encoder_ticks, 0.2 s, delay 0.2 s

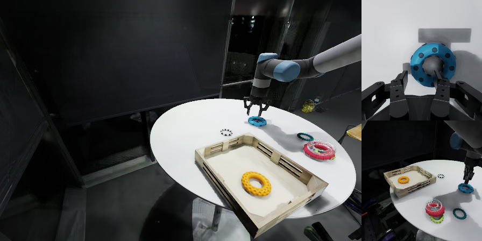R joints -202 -48 79 -121 -90 33, 717 -148 64, 0 0 -100, -82 -58 0, 44. Camera 292 558 430, 76 -43 -49, -50 -87 -2
-252,1504,2948,670,1023,2420,44

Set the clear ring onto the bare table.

-254,1497,2951,673,1023,2419,44
